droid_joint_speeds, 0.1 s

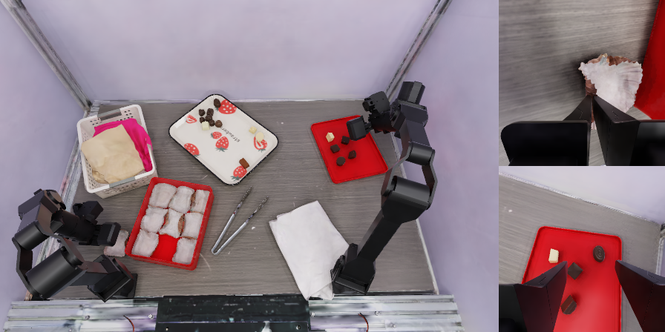R joints -22 112 85 -31 -24 -37, 473 -423 132, 60 20 -78, 36 -93 4, 50. L joints 43 79 38 -62 11 51, 123 377 29, -4 -29 -96, -12 -95 29, 1. Camera -115 -48 920, 48 0 -88, -1 -100 0

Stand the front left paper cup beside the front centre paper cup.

[0.00, 0.00, 0.00, 0.00, 0.00, 0.00, 0.42, 0.00, 0.00, 0.00, 0.00, 0.00, 0.00, 0.81]
